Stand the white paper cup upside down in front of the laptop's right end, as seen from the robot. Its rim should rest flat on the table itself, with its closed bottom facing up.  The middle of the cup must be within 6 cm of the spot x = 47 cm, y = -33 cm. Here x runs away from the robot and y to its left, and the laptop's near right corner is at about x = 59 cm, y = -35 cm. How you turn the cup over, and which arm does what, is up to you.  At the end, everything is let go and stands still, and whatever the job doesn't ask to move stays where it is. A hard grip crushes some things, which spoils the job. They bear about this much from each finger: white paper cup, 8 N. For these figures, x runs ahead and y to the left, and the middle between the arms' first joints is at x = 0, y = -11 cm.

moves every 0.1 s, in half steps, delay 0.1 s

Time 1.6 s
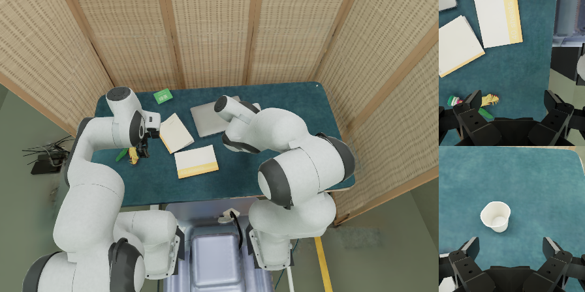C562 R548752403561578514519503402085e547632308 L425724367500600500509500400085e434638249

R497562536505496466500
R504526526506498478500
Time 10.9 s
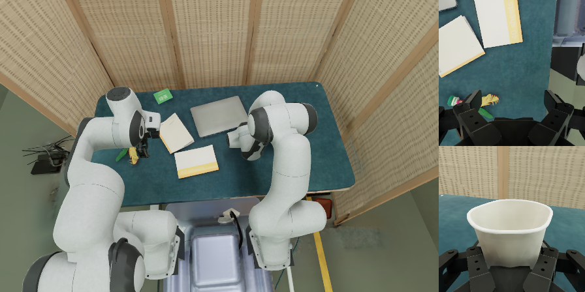C562 R586784420594523525528491404057e547661357 L425724367500600500509500400085e434638249

R441438487462492493500
R445450487463492491500
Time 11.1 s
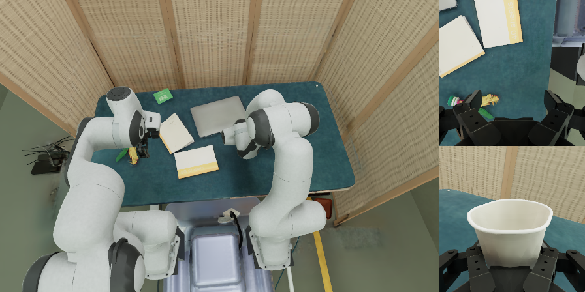C562 R580777419594525525531477408057e545655352 L425724367500600500509500400085e434638249

R447454488465492491500
R471472492480496496500
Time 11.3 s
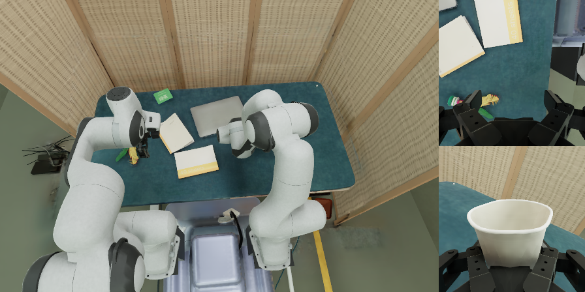C562 R574772418594525525533464413057e544653349 L425724367500600500509500400085e434638249

R492488497
R508502499
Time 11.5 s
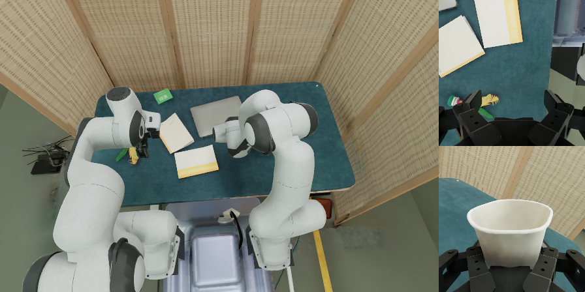C562 R571769418593526525534459415057e543651347 L425724367500600500509500400085e434638249

R504502500
hold
